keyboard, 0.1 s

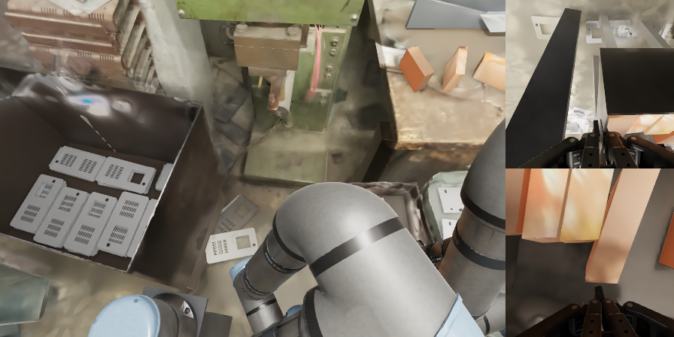R 397 894 134, -4 100 1, -19 -2 98, 0. L 250 860 -11, 65 76 -1, 1 0 100, 6. Camera 762, -6 88 47, 100 7 0

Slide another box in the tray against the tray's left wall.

R> a4 r1 L> x6
